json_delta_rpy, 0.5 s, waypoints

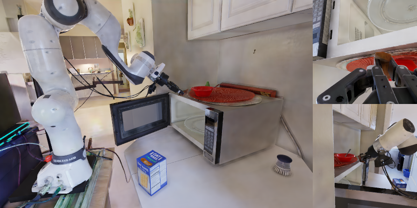R 565 242 350, 77 -21 -60, 27 96 1, 17. Camera 287 -615 537, 14 95 -27, 99 -15 -4

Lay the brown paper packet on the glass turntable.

{"arm": {"position": {"x": -11.5, "y": 8.7, "z": -83.6}, "rotation": {"roll": -1.1, "pitch": -3.6, "yaw": 7.6}, "grip": 0.00}}
